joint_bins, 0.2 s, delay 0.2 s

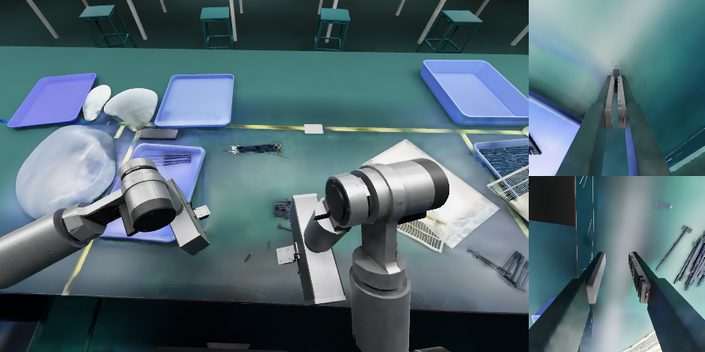R joints 140 -93 -100 -88 8 137 -84, 370 -230 94, 0 0 -100, 99 14 0, 24. L joints -133 -117 142 -49 -19 92 -2, 458 30 13, 3 -4 -100, -82 -58 0, 4. Camera 274 -154 584, 55 1 -83, 3 -100 0

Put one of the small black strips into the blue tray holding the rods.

128 128 128 128 128 128 128 69 127 128 127 124 127 132 127 0
